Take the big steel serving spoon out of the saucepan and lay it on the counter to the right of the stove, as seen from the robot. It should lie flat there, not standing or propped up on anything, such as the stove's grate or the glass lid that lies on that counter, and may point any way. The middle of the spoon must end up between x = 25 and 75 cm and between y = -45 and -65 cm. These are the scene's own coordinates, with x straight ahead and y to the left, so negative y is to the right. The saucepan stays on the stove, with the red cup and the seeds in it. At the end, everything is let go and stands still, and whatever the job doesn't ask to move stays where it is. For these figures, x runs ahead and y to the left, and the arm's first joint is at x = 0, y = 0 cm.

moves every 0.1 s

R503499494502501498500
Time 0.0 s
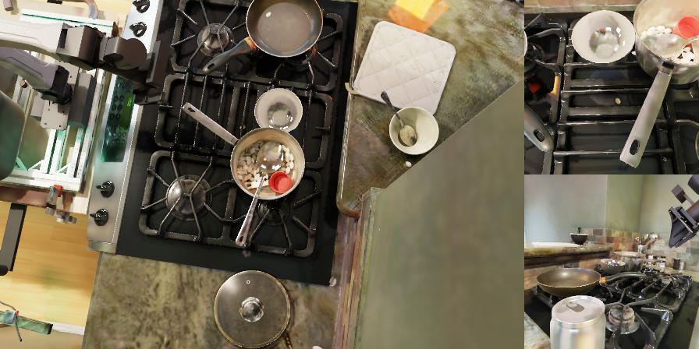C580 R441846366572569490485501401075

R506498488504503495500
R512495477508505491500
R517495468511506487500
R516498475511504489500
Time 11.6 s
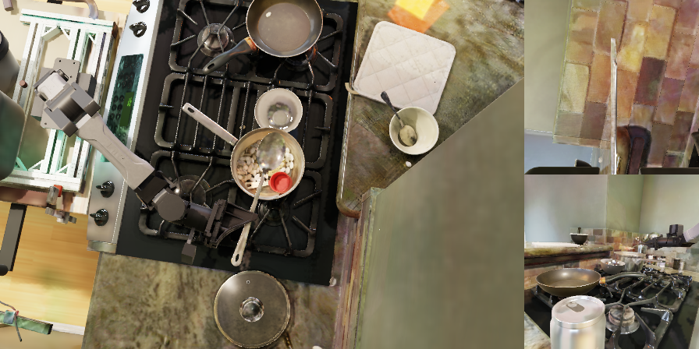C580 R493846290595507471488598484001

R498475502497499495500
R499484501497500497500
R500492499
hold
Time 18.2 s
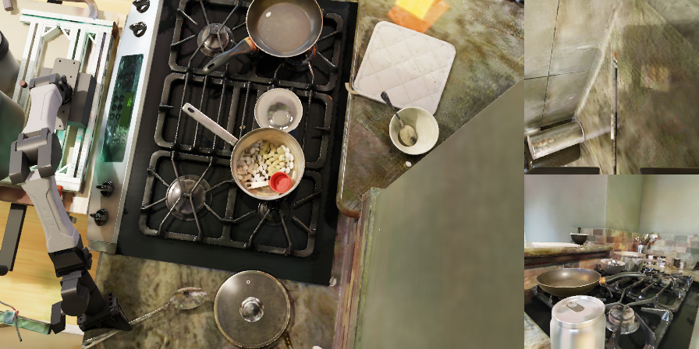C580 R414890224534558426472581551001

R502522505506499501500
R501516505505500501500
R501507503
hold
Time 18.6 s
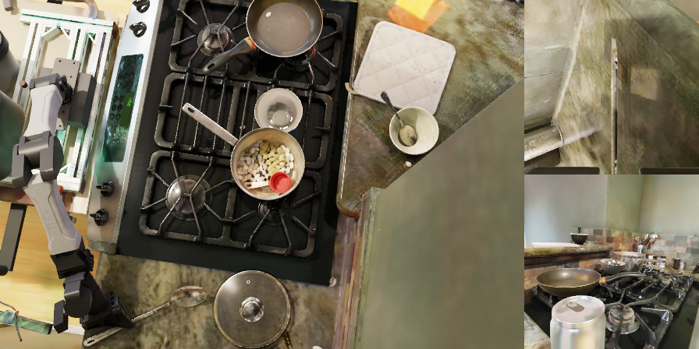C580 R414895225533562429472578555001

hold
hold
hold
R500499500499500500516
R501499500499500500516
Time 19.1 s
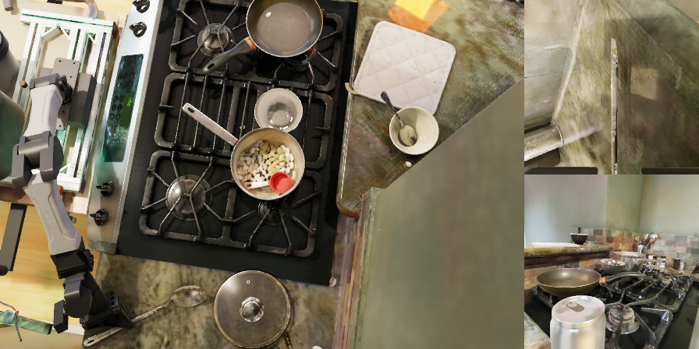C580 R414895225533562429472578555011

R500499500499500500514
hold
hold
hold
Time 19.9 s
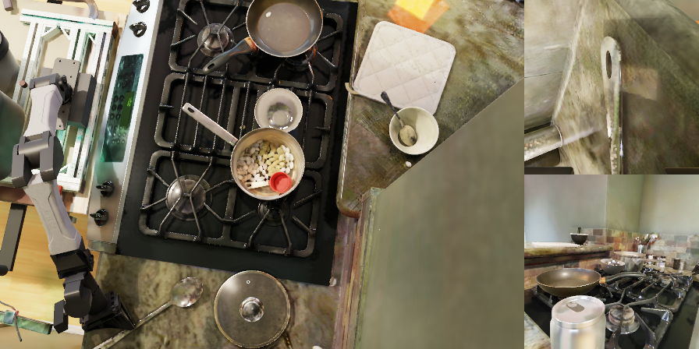C580 R414895226533562429472578555018

R495473512500500500509
R490459522496500499528
R486449529493499497522
R485449527490499496524
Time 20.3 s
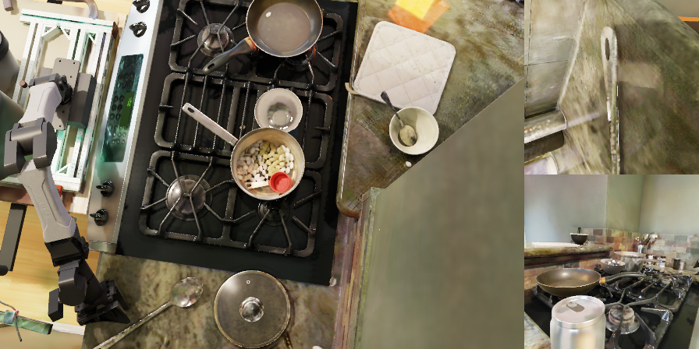C580 R412888234533562429472578556052

R489449517488499495509
R493462505489499496507
R495476500493499497500
R497486499496499498500
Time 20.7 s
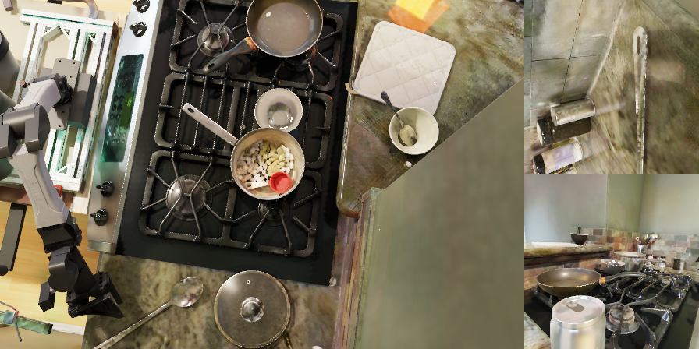C580 R410879236535555424474583549059

R497491501
R497492502
R497493502
R497492501
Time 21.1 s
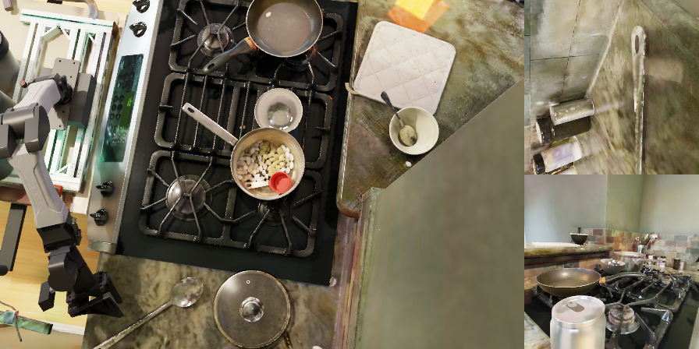C580 R410879237536555425474583549059

R498491500
R499491499
R501494500
hold
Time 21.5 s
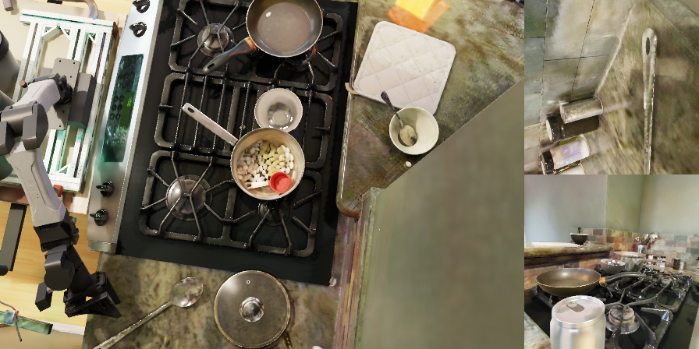C580 R409876237536553423475585547059

R500503501
R500504501
R500504501
R500503500
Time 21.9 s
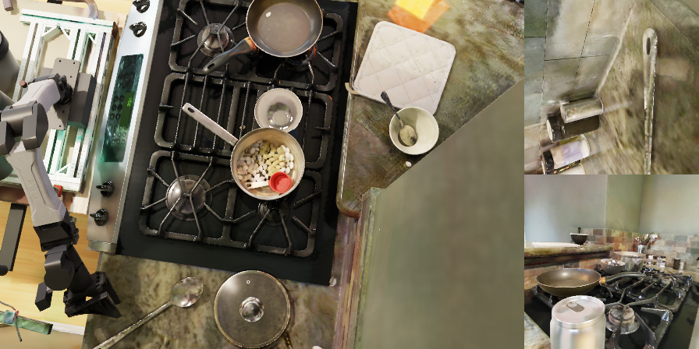C580 R409876237536553423475585546059

R500503500
R500503500
R500503500
R500503500
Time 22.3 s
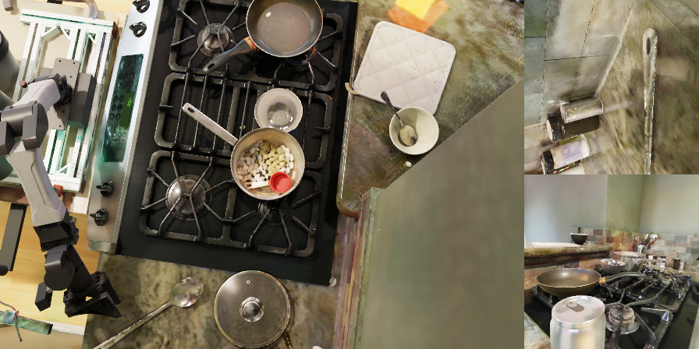C580 R409876237536553423475585546059

R500503500
R500503500
R500503500
R500503500
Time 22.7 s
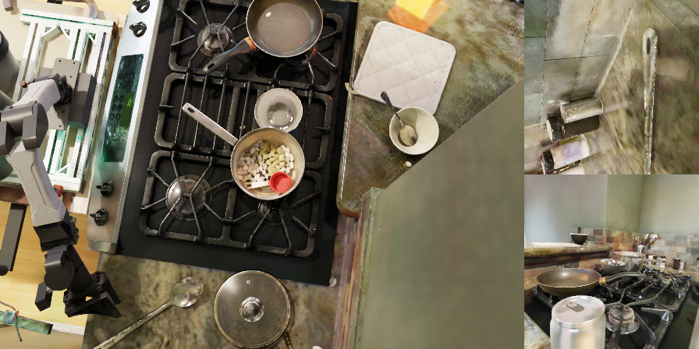C580 R409876237536553423475585546059

R500503500
R500503500
R500503500
R500503500
R500502500
R500503500
R500502500
done
